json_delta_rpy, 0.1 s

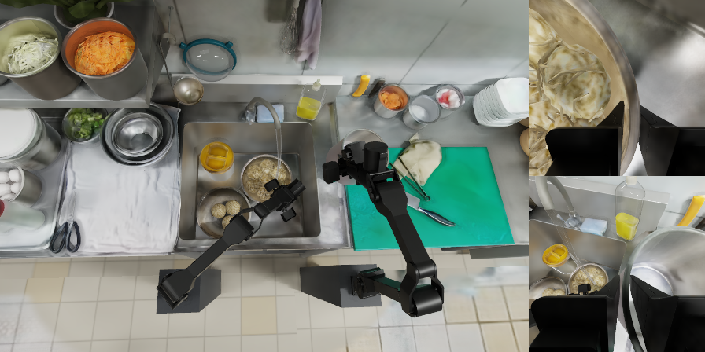R 395 -219 526, 68 22 -70, 30 -95 -1, 8. L 364 -63 56, 24 -1 -97, -85 -49 -21, 6. Camera 57 77 1403, 30 -6 -95, -2 -100 5

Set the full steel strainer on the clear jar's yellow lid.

{"right": {"grip": 0.00}, "left": {"position": {"x": 0.4, "y": -0.2, "z": 5.6}, "grip": 0.00}}
